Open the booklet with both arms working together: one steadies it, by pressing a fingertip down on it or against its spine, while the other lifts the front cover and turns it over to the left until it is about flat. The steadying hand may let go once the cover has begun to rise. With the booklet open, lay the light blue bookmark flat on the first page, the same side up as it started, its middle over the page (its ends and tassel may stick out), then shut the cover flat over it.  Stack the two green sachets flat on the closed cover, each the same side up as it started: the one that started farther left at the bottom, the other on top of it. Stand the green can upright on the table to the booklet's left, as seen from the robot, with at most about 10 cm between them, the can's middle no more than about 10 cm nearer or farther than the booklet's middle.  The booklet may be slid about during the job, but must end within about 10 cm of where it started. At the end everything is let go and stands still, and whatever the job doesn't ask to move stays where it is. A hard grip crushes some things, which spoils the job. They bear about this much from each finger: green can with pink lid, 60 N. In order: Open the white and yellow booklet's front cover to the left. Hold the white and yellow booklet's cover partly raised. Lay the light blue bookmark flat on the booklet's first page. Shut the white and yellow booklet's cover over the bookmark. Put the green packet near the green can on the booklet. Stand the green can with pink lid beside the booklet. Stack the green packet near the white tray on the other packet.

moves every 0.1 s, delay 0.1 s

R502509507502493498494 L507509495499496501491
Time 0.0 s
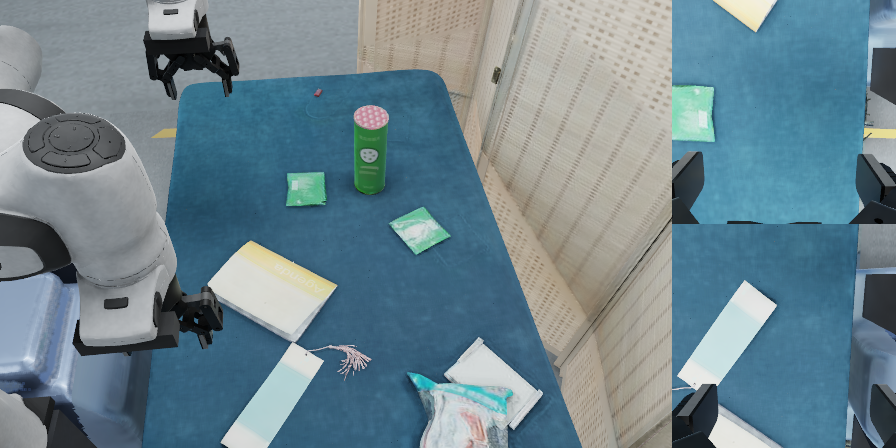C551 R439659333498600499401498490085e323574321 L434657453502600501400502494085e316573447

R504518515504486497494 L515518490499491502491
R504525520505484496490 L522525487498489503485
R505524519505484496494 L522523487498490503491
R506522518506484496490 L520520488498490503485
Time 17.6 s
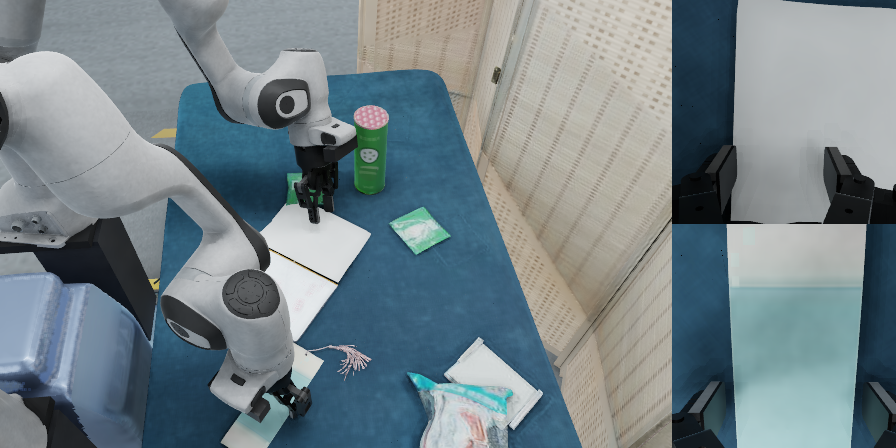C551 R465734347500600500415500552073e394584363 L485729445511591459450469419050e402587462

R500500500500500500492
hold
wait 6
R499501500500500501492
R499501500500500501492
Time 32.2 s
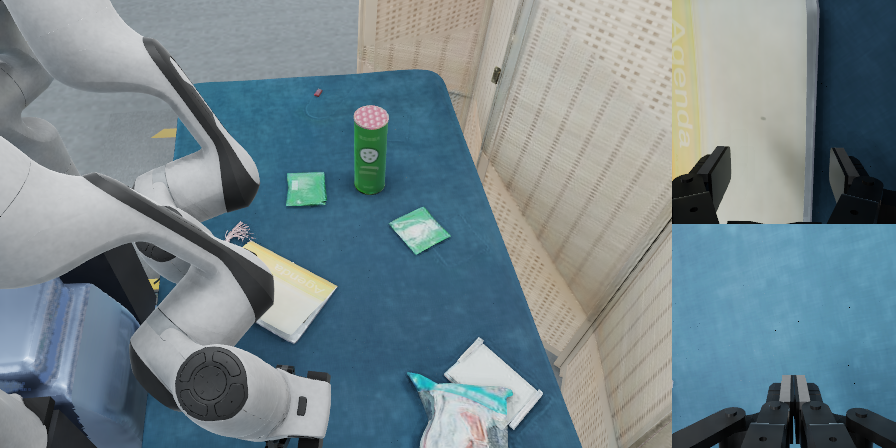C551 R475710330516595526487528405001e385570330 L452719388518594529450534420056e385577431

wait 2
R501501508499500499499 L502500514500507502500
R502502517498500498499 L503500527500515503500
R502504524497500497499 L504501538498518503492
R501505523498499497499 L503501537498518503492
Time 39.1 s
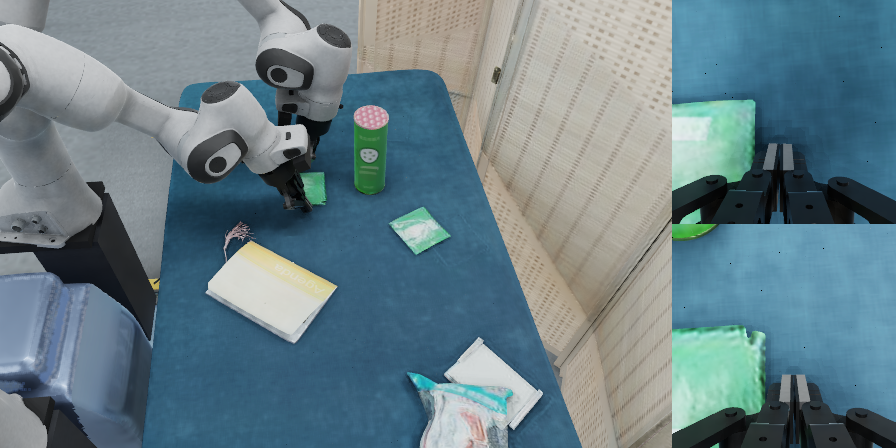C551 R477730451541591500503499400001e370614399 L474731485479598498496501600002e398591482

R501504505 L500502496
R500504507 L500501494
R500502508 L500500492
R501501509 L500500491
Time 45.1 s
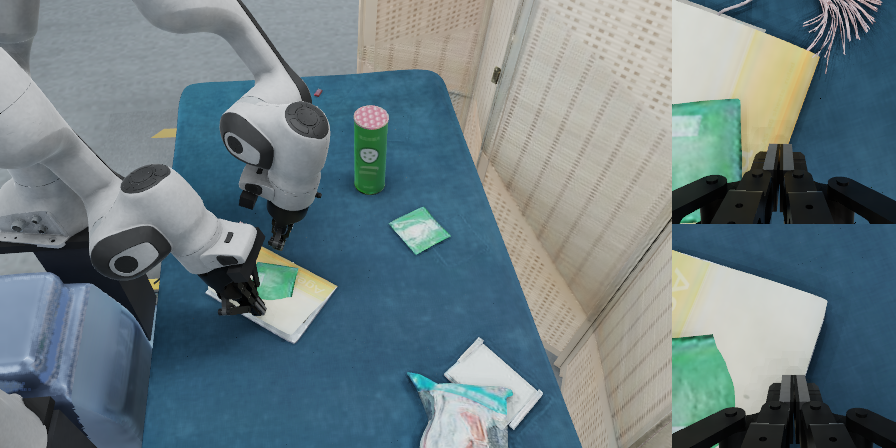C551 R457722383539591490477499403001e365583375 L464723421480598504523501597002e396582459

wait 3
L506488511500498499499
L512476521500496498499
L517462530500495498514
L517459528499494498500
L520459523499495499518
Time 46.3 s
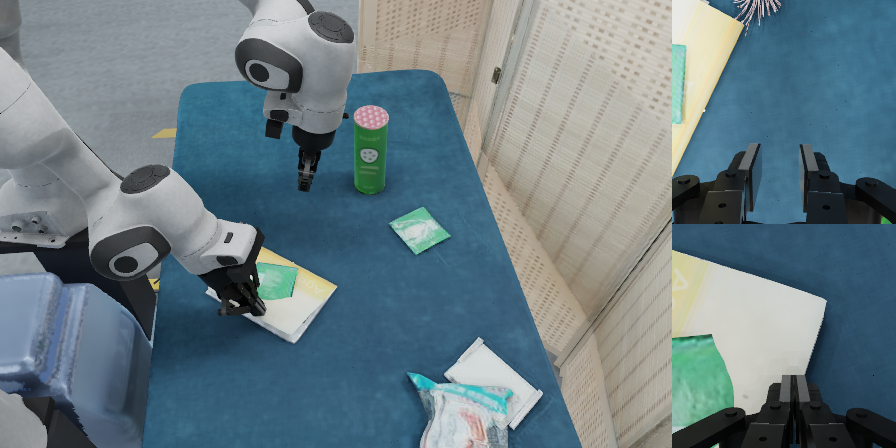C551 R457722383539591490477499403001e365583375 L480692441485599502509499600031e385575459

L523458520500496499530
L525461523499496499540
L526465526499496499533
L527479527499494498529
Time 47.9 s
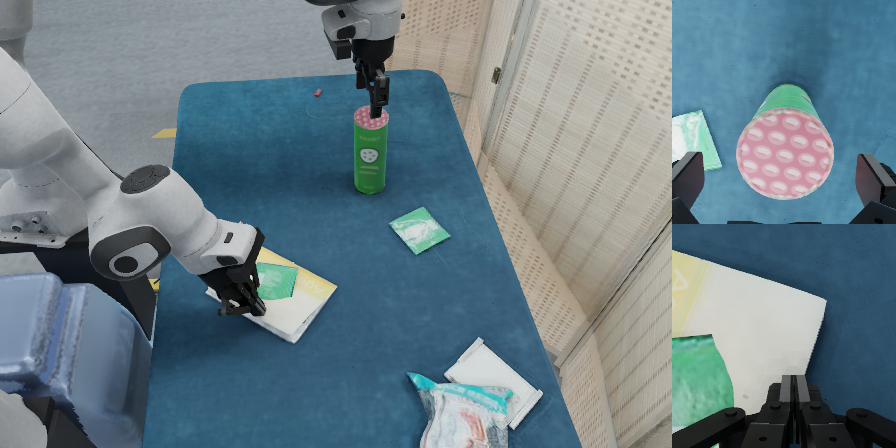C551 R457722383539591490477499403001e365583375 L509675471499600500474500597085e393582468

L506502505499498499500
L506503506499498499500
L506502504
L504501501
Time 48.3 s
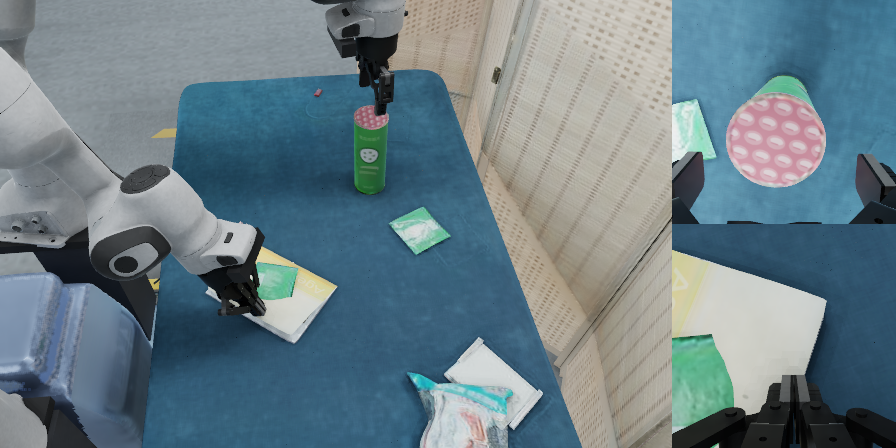C551 R457722383539591490477499403001e365583375 L511676473500600499472501596085e395583469

L502501500
hold
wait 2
L499513498
L497525495
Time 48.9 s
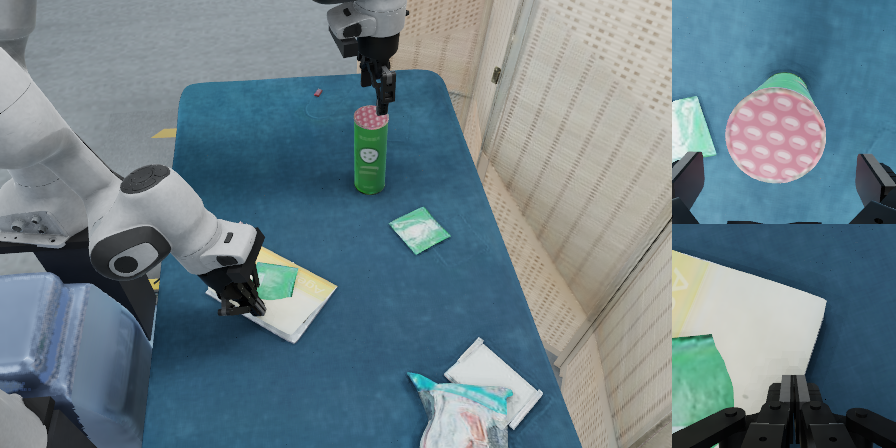C551 R457722383539591490477499403001e365583375 L511677473500600499472501596085e395583469

L498531496
L500527498
L501521501
L501520500
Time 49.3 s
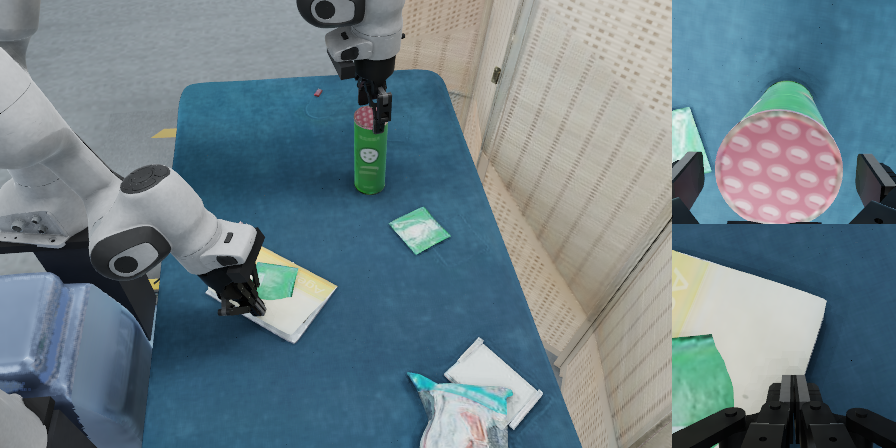C551 R457722383539591490477499403001e365583375 L510688472500600499472501596085e397585470

L501513500
L502507501501499499490
L501504501501499499490
L500504499500500500474
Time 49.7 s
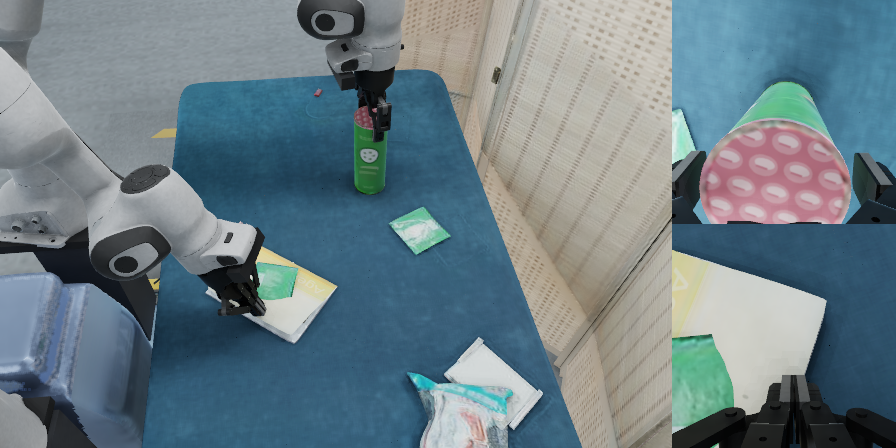C551 R457722383539591490477499403001e365583375 L510692472500600500471500596075e399586471

L500502499500500500480
L501500500500500500483
L501499500500500500489
L501499500500500500489
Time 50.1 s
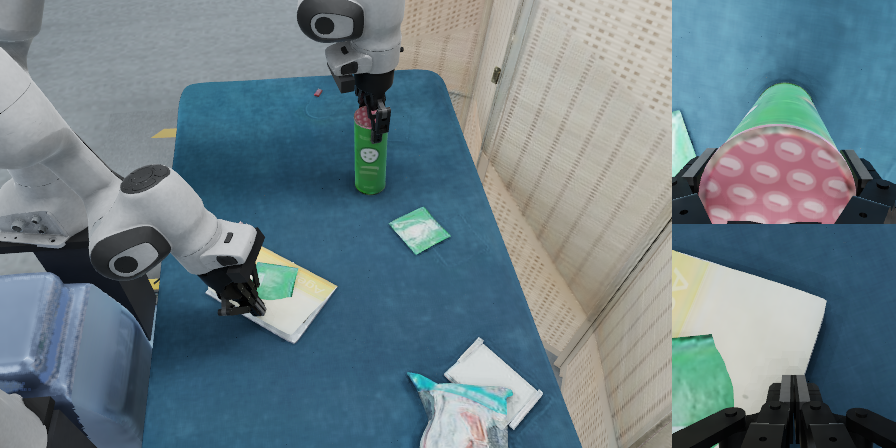C551 R457722383539591490477499403001e365583375 L510693472500600500472500596066e399586470

L501499500500500500489
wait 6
L500498500
L500496500
L500485500
L499475500
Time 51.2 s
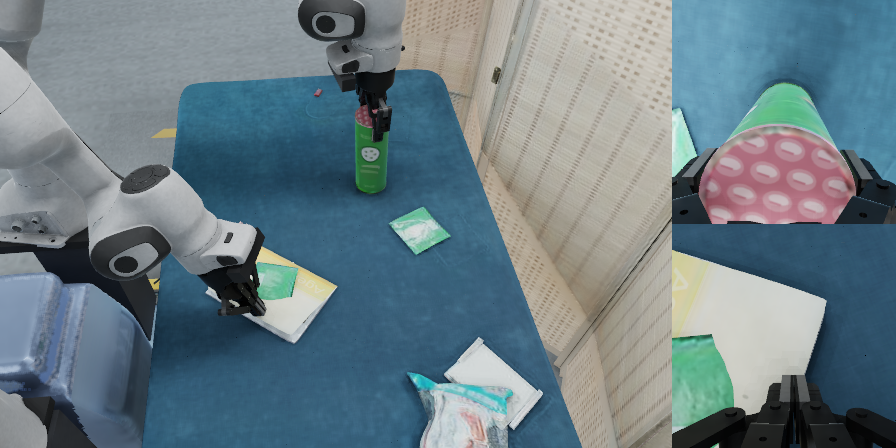C551 R457722383539591490477499403001e365583375 L511691472500600500472500596066e398586470

L498480500
L498493499
L499505499
L501503500
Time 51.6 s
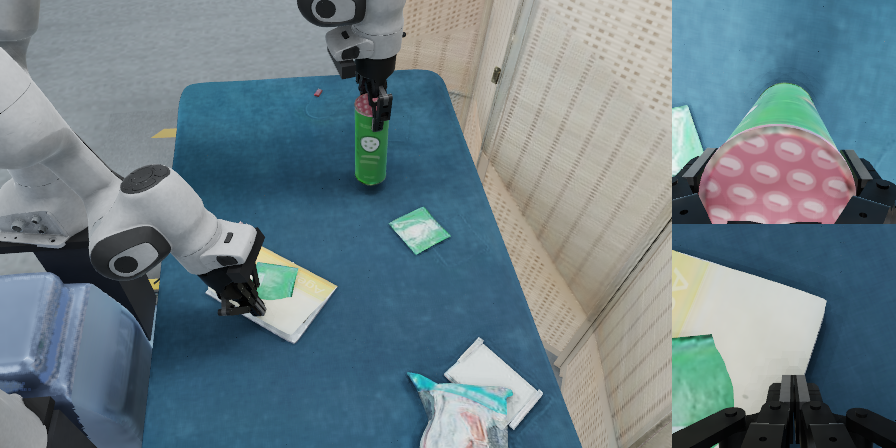C551 R457722383539591490477499403001e365583375 L510686472499600500472500596066e397585469

hold
hold
hold
hold
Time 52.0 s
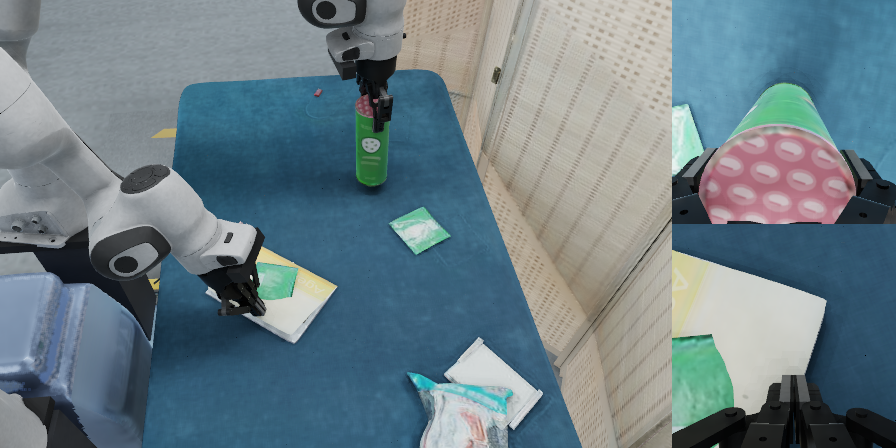C551 R457722383539591490477499403001e365583375 L510686472500600500472500596066e396583469

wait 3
L486500494
L472500489
L471499489
L473499490
L473501490
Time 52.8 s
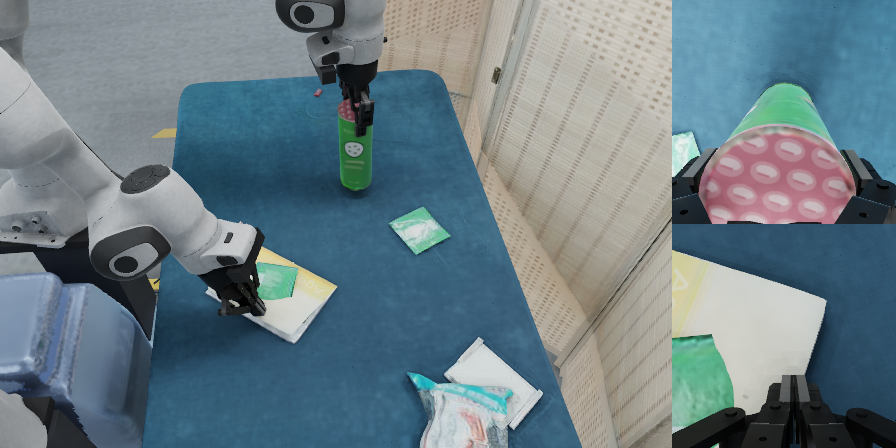C551 R457722383539591490477499403001e365583375 L500686468500600500472500596066e389578465

L466502487
L478499491
L480499491
L476500491
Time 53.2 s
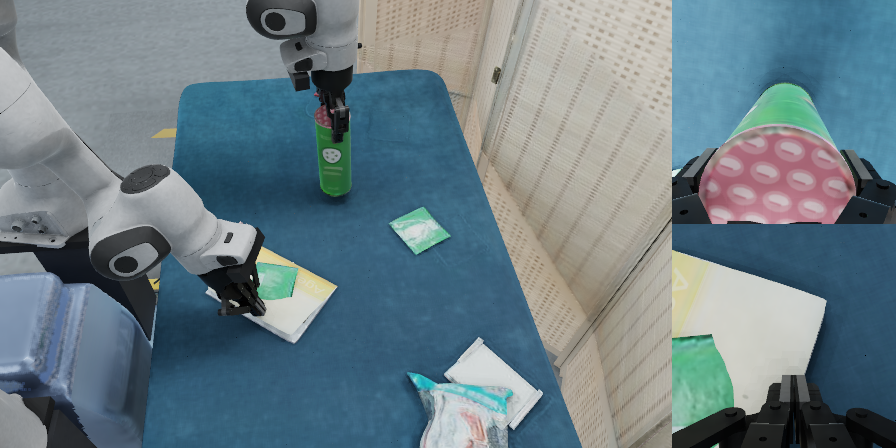C551 R457722383539591490477499403001e365583375 L490686464500600500472500596066e380573459

L465501487
L478499491
L480499491
L476501491
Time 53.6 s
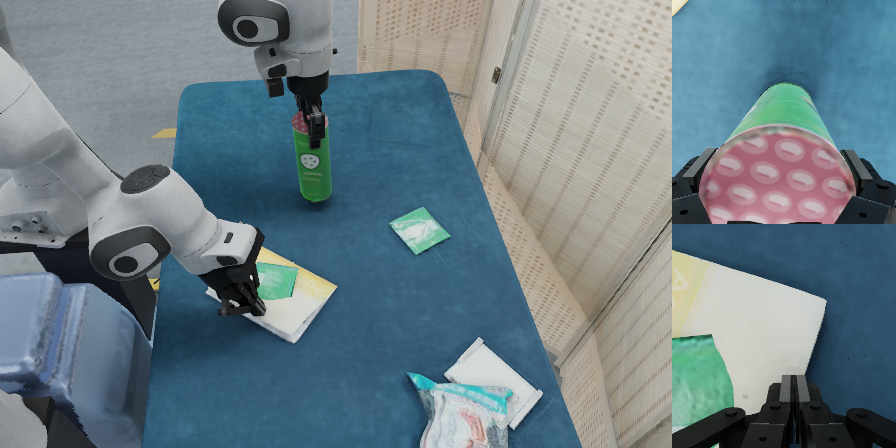C551 R457722383539591490477499403001e365583375 L479686460500600500472500596066e371569453

L464500487
L478498490
L481499490
L477501490
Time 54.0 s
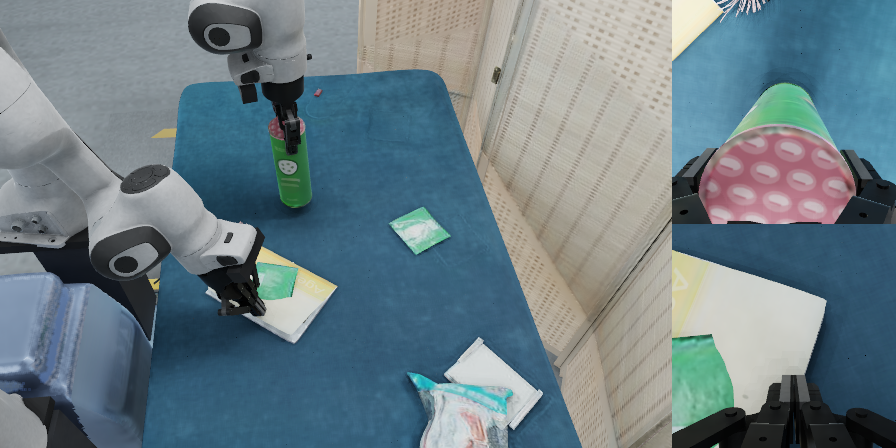C551 R457722383539591490477499403001e365583375 L469686456500600500472500596066e364567447

L470501489
L481507492
L494517496
L501519500
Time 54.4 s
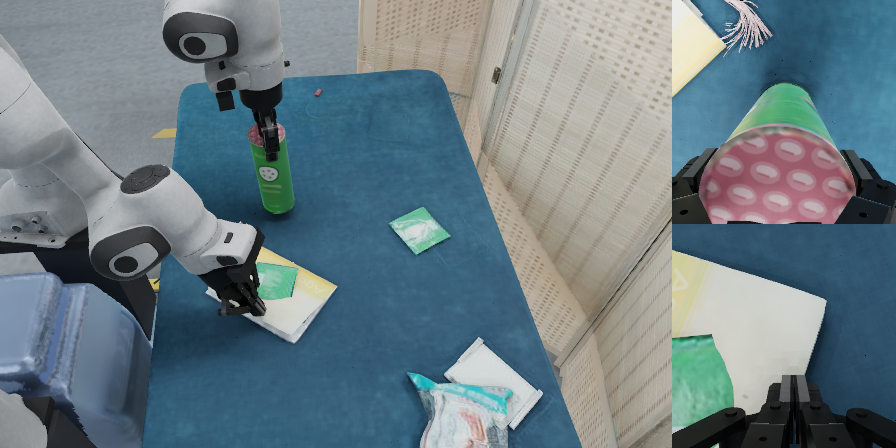C551 R457722383539591490477499403001e365583375 L459689452500600500472500596066e357567442

L502511500
L502501500
L501501499
L501501500500500500514
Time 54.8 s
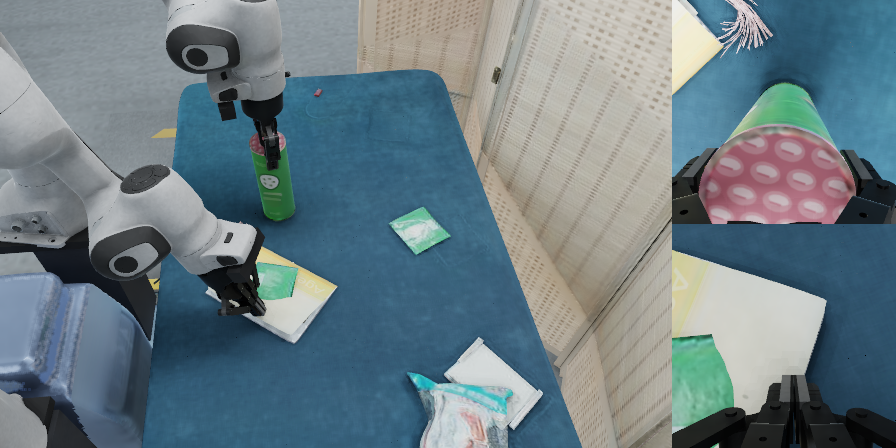C551 R457722383539591490477499403001e365583375 L459692453500600500472500596066e360567444

hold
hold
L501501499500500500492
L501501499500500500486
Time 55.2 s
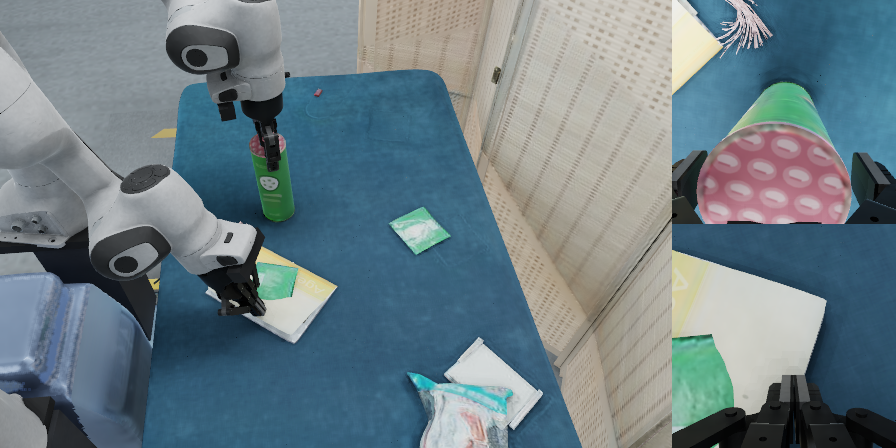C551 R457722383539591490477499403001e365583375 L459693453500600500472500596076e360567444

L501501499500500500490
L501500500
hold
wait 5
L500500500500500500519
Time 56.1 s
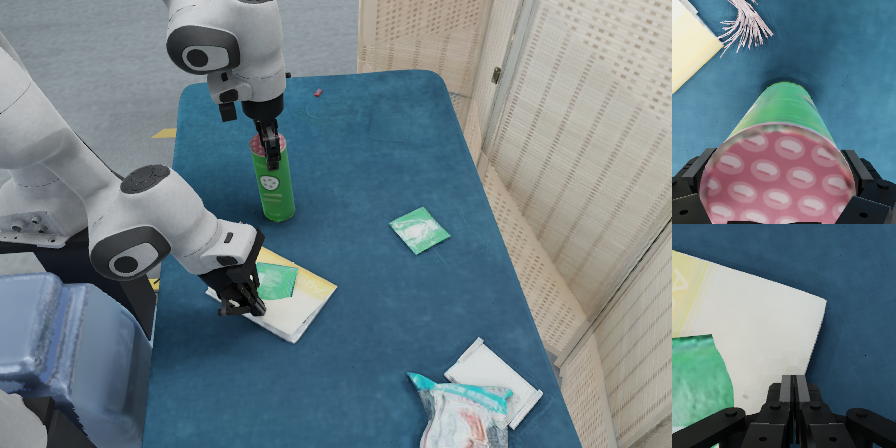C551 R457722383539591490477499403001e365583375 L460693453500600500472500596067e361567444

L500500500500500500519
L500500500500500500515
L500500500500500500507
hold
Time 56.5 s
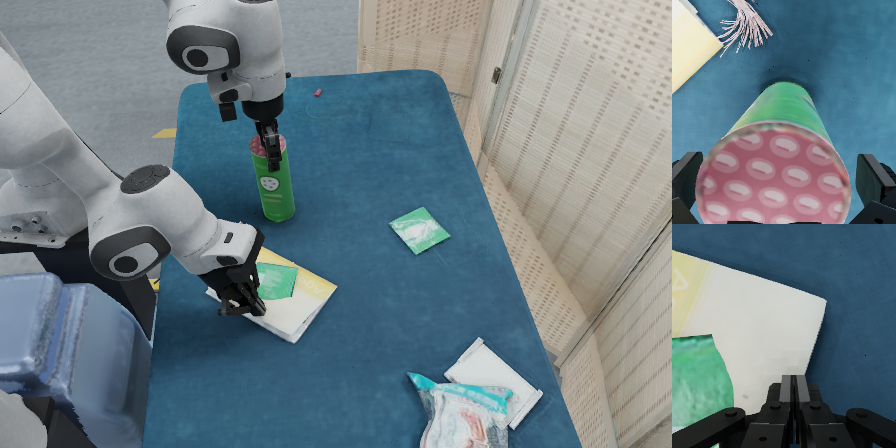C551 R457722383539591490477499403001e365583375 L460693453500600500472500596085e360567444

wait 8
L500487500
L500474500
L504462498
L509461496
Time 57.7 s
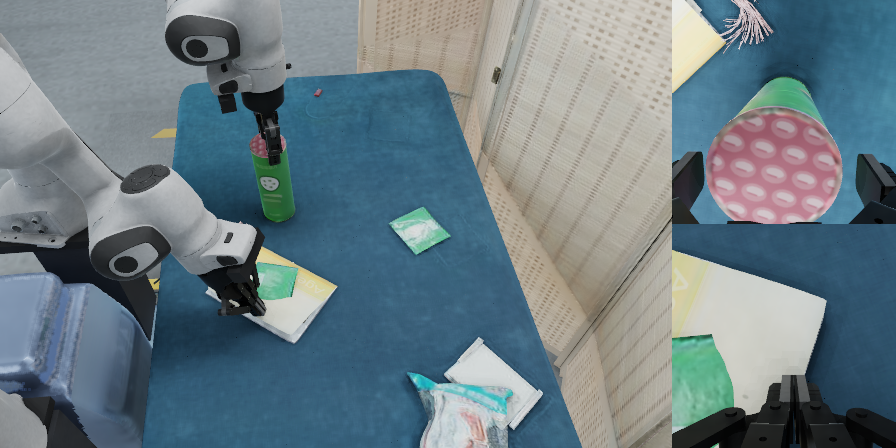C551 R457722383539591490477499403001e365583375 L461684453501600500472500596085e358567443

L514477496
L514491498
L511500498
L510499498
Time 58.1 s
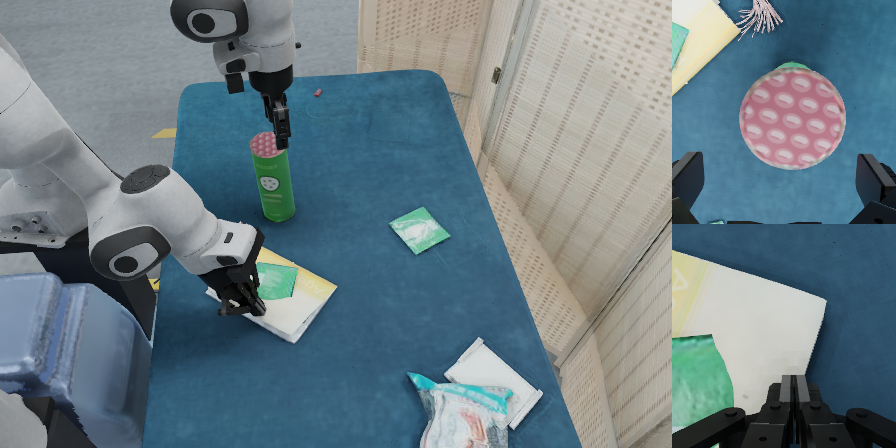C551 R457722383539591490477499403001e365583375 L466678451500600499472501596085e357567442

L508496498
L506498498
L507499499
L507498499
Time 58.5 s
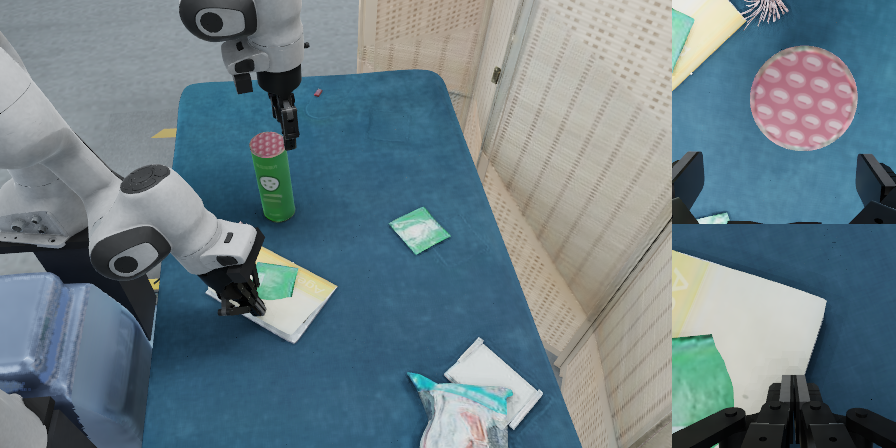C551 R457722383539591490477499403001e365583375 L469677451500600500472501596085e360567444

L506498499
L503499499
hold
hold
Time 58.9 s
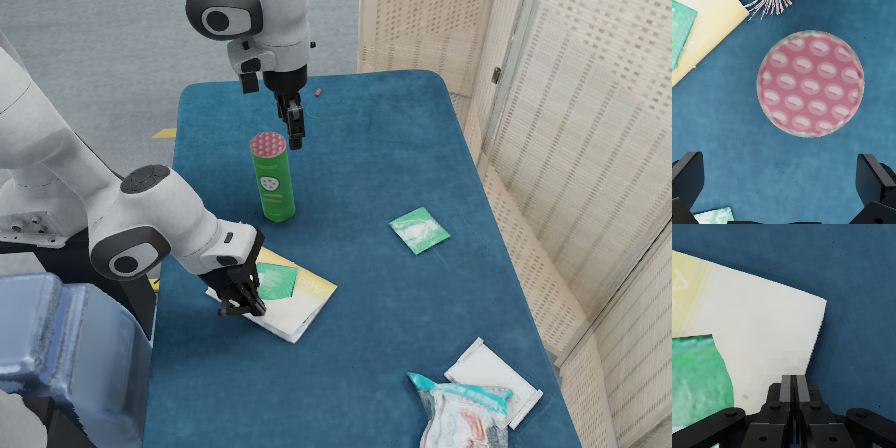C551 R457722383539591490477499403001e365583375 L471677451500600500472501596085e361567445

hold
hold
R514498506500497500499 L508506500499499501490
R528496512500494499499 L516513501499497502490
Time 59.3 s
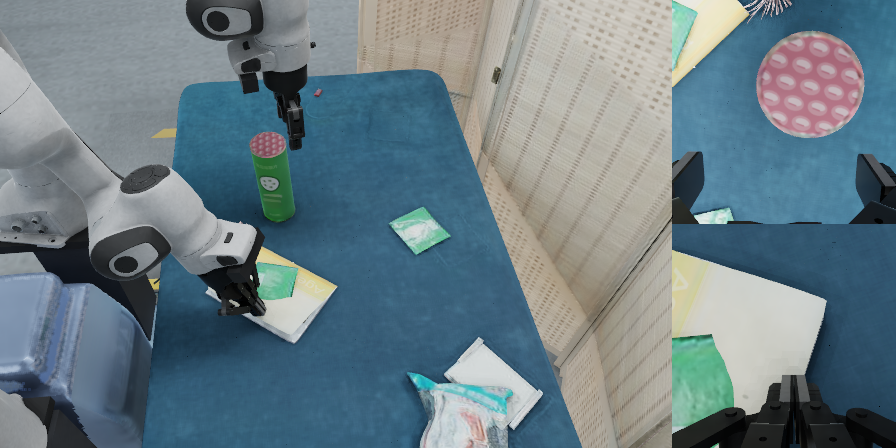C551 R458722384540591491479499402001e367583375 L471677450500600499471501596082e364567446

R529496511500494499499 L517514501499498502494
R526497509500494500499 L518514502499498502487
R524497513500493500499 L517512501499498501487
R534495516501492499499 L521517501499498502491
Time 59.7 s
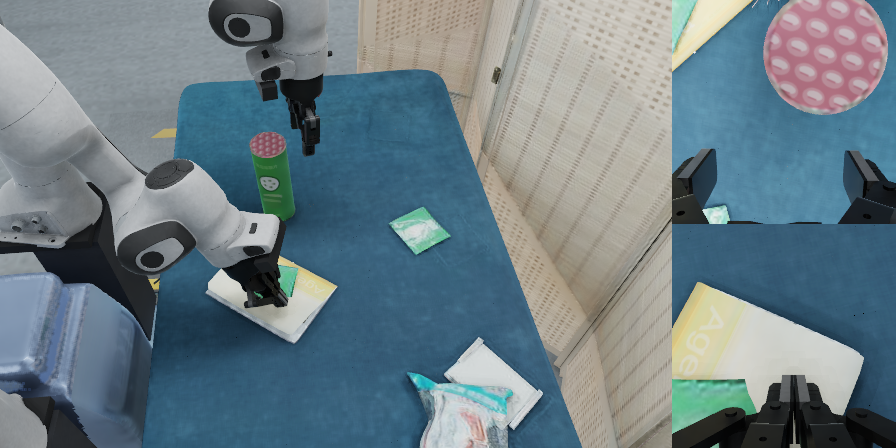C551 R470720389542591495488500401001e374584374 L478683451497600498468501595063e372569452

R524497508500495500499 L515513501
R520500508500495500499 L515511501500498501488
R523500514500493500499 L516511500500498502488
R535498516500492499499 L521518500499498503491
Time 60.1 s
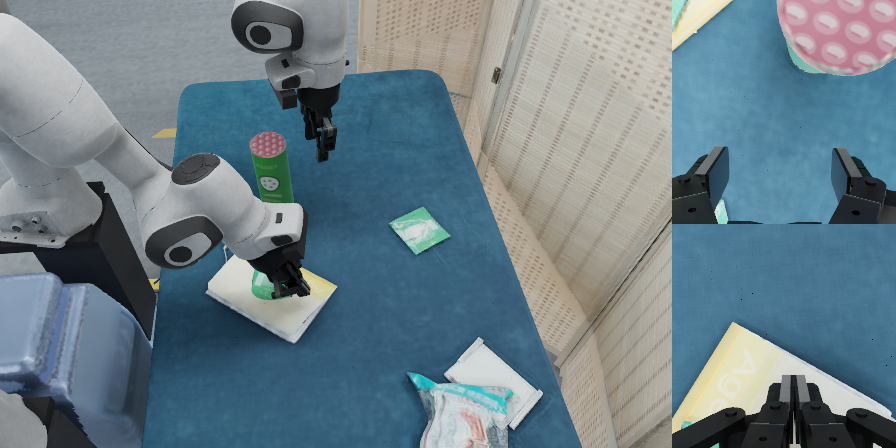C551 R480719394543590499498500400001e381585373 L485688451495600497465501594050e381573457

R526499506500496500499 L515513501
R520500510500495500499 L514510502500498501486
R522501514500493500499 L515510500500498502486
R537499515501492499499 L521518500499497503491
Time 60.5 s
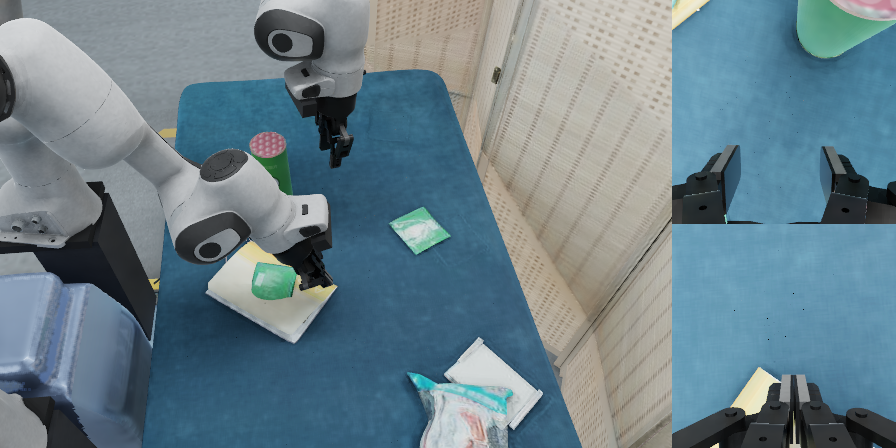C551 R491719398543590503506500400001e389588372 L491693451492600496463501593037e389578462

R526500506500495500499 L515514502
R521500510500495500499 L513510503500499501488
R522500515500493499499 L515509500500499502487
R535500517501492499499 L521518500499497503490
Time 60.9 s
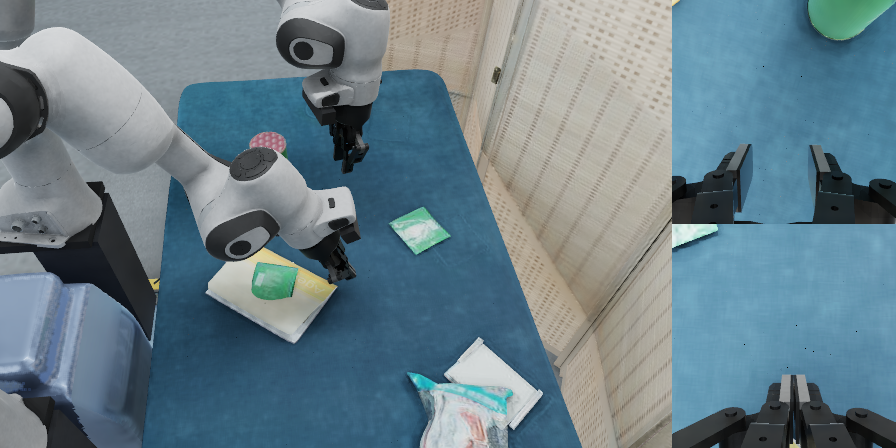C551 R501718403544590507515500401001e397591370 L497698452490599494460501592024e397583465

R525501505500495500499 L516515501
R522500508500495500499 L514511502500499501487
R523499515500493499499 L515509501500499502487
R536499516500492499499 L521517500499498503491
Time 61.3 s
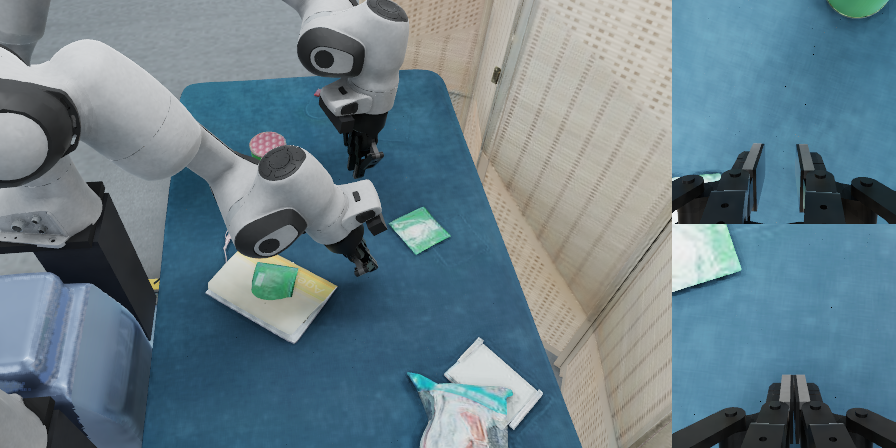C551 R512719407544589511524500403001e405595368 L504703453487599493457501590011e404590467

R526500506500495500499 L515515501
R522500509500495500499 L514511501500498501492
R523500514500493500499 L515509501500498502492
R536502516500492500499 L522517500499498503495
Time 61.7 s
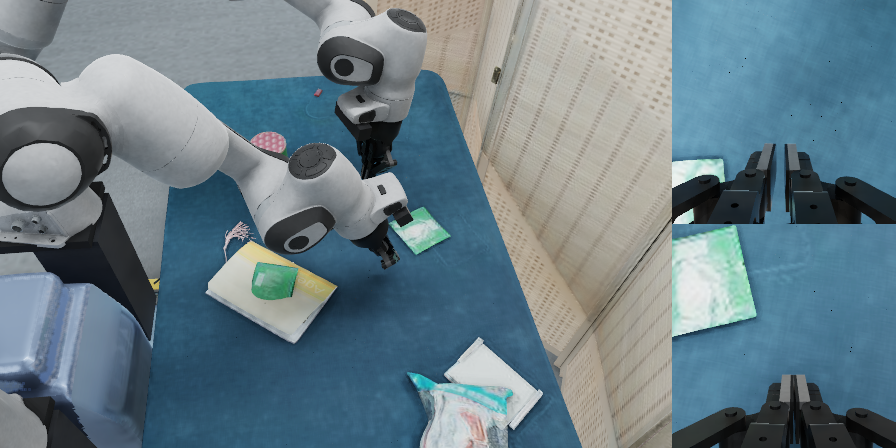C551 R522719411543589515532500405001e412601366 L510709453485598491454501589002e411598468

R526502507500495500499 L515515501
R522501509500495499499 L514511501500498501500
R522501514500493499499 L514509501500498502500
R530502514501493499499 L518514500499498502498
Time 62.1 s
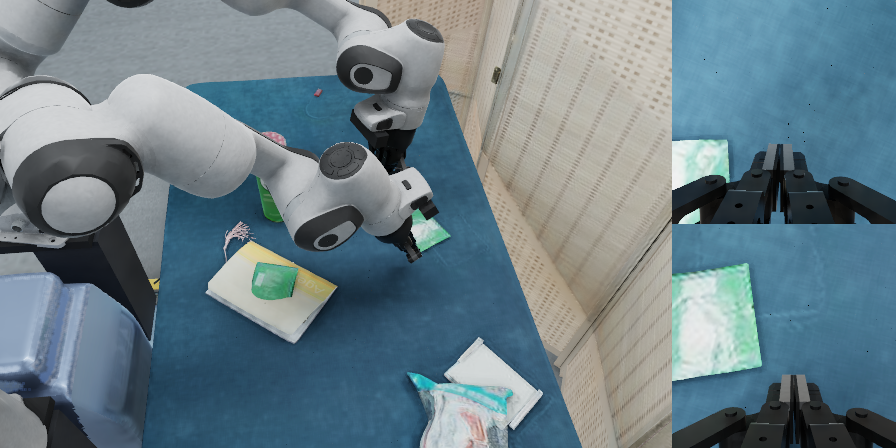C551 R532720416542589519541500409001e419608364 L517714454483598490452501587002e417607468

R527503506500495500499 L516515500
R518501507500496500499 L511508500500499501490
R512499510500496500499 L508504500
R513499506500497499499 L508506499500499502498
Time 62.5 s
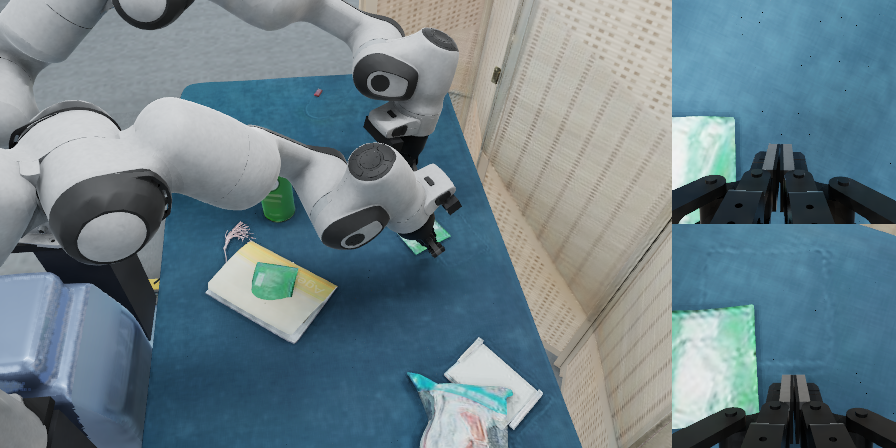C551 R540721419541589521546500411001e424615362 L521718454481598488450501587002e421614467

R512501501499497499499 L507508500
R509501503 L506505500
R507499505500498500499 L505503499
R508499503 L504503499500500501499
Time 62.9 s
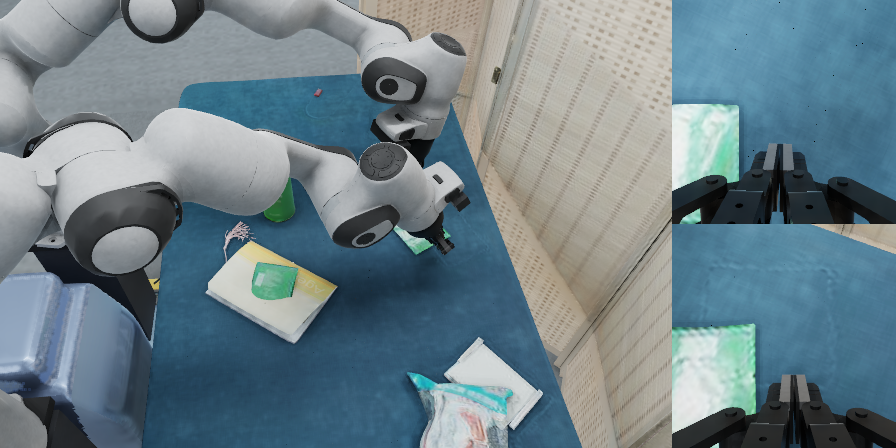C551 R545722420541588523549500413001e426620362 L524720454480597488449500586002e424619466

R508500501500498500499 L504504500
R508500502 L505504500
R505499502 L503503499
R502498501 L501501498
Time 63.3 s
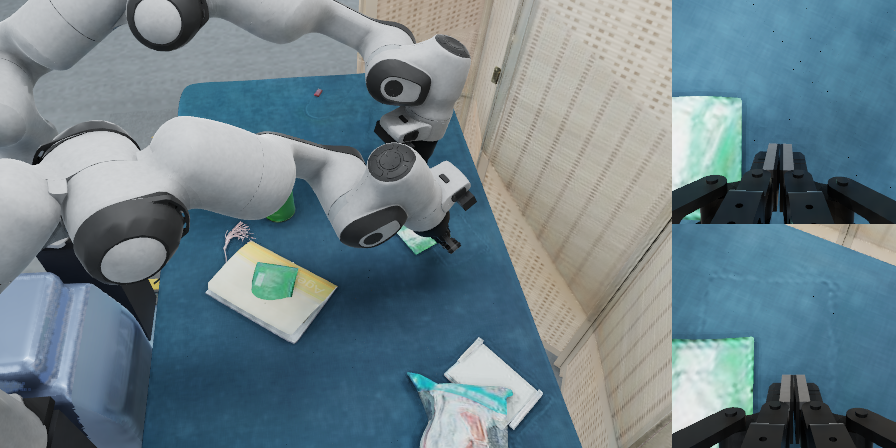C551 R547722421541588524550500414001e427622361 L525722454479597488449500586002e425622466

hold
hold
hold
hold
hold
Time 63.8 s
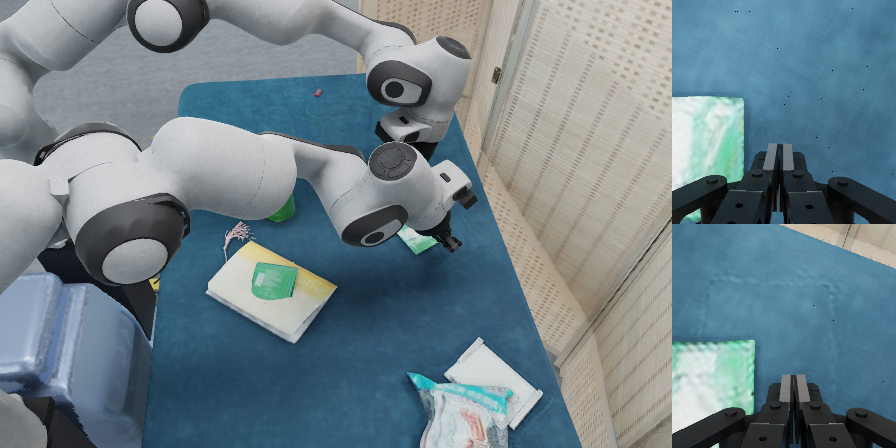C551 R547722421541588524550500414001e427622361 L525722454479597488449500586002e425622465

hold
hold
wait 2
R498510503 L501511498
R496521507 L503522496
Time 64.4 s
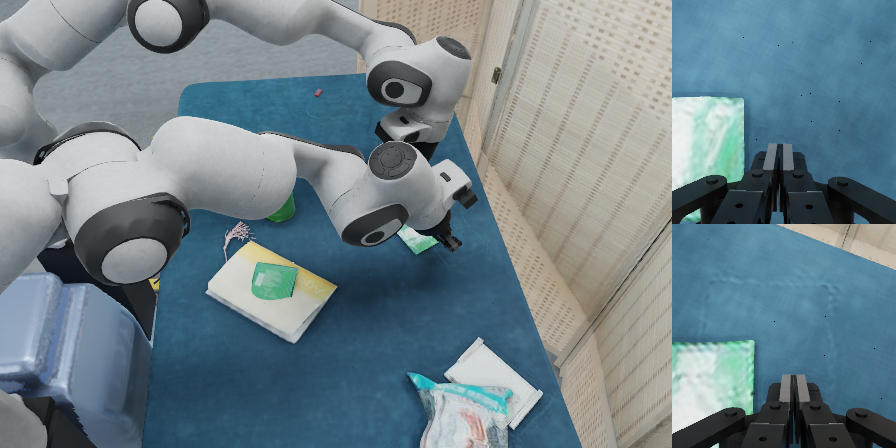C551 R547722421540588523550500414001e427623362 L525722454479597488449500586002e425623465

R497523508 L504524494
R500515507 L505517496
R501505503 L503505499
R500503503 L502503499
